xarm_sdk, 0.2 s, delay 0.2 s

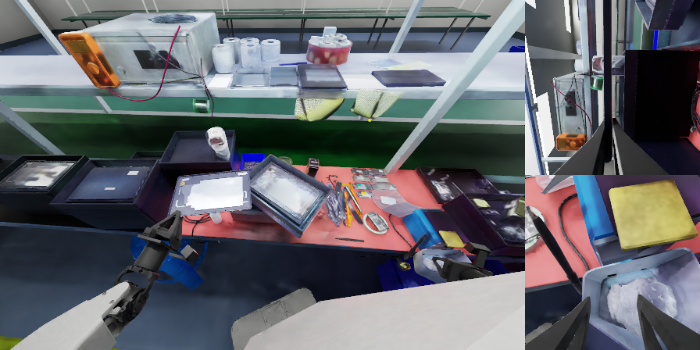R 65 -603 75, 54 -38 -75, -59 -81 -2, 47. L 464 201 286, 82 -57 0, -1 -1 -100, 7. Base. Head -18 50. Camera 170 39 741, 59 -21 -78, -36 -93 -1
right.set_servo_cartesian([65.2, -603.1, 74.9, -178.5, -41.2, -37.3])
right.set_gripper_position(446)
left.set_servo_cartesian([464.4, 201.0, 286.5, -89.8, -0.8, -125.1])
left.set_gripper_position(67)
base.move(0.0, 0.0, 0.0)
head.move(-18.0, 49.5)

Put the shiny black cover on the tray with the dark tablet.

right.set_servo_cartesian([65.9, -604.0, 75.6, -178.6, -41.5, -37.1])
right.set_gripper_position(530)
left.set_servo_cartesian([474.6, 250.2, 289.4, -89.9, -1.2, -119.4])
left.set_gripper_position(0)
